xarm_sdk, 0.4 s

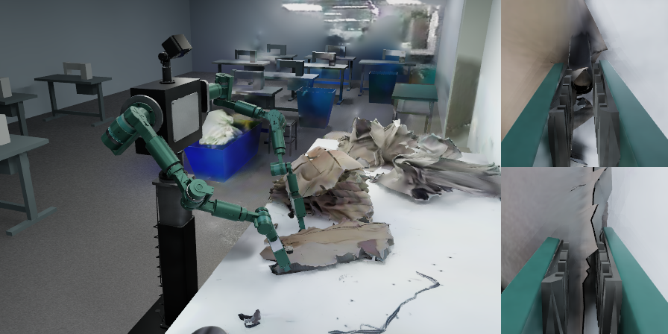R 558 -196 35, 24 35 -91, 55 -82 -17, 11. L 539 155 30, 27 -9 -96, -40 90 -20, 10. Camera 949 -1676 1015, -32 88 -34, 94 34 0
right.set_servo_cartesian([558.0, -196.2, 34.8, -169.5, -22.5, 29.8])
right.set_gripper_position(118)
left.set_servo_cartesian([538.9, 154.8, 29.8, -168.3, 11.6, -153.8])
left.set_gripper_position(109)

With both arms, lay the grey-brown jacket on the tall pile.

right.set_servo_cartesian([554.4, -194.2, 56.7, -169.6, -22.7, 30.0])
right.set_gripper_position(0)
left.set_servo_cartesian([538.9, 152.6, 52.2, -168.5, 12.0, -154.2])
left.set_gripper_position(0)
